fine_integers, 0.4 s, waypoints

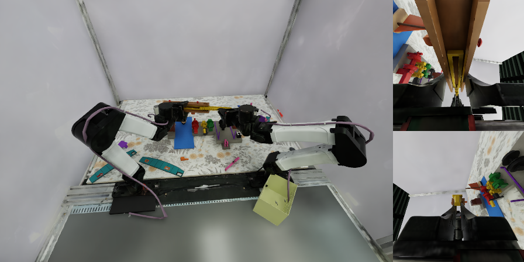R 265 -104 226, 97 20 -14, -13 -6 -99, 10. L 337 69 207, 94 -33 -11, 14 6 99, 48. Camera -381 67 707, 73 -6 -69, -8 -100 0
26460,-10404,22628,-14326,11270,-10203,981,33664,6892,20683,13829,10859,8383,4797

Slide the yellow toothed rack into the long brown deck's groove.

26872,-9165,22527,-14231,11295,-10210,0,33699,6937,20701,13810,10901,8441,474
